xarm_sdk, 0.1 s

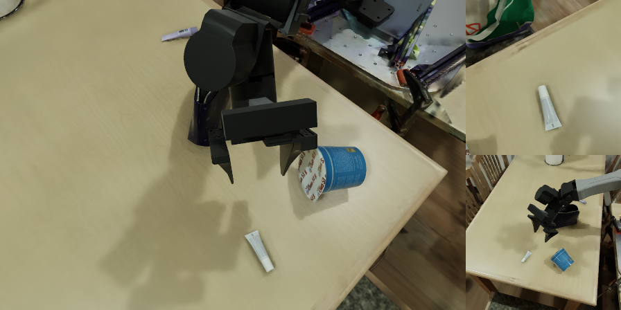R 514 203 112, 37 60 -71, 85 -53 0, 74. Camera 656 320 542, -28 -34 -90, -75 66 -2
arm.set_servo_cartesian([513.6, 202.7, 112.2, -179.8, -44.9, 57.6])
arm.set_gripper_position(850)

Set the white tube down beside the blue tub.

arm.set_servo_cartesian([526.1, 206.7, 91.2, -183.9, -49.4, 69.2])
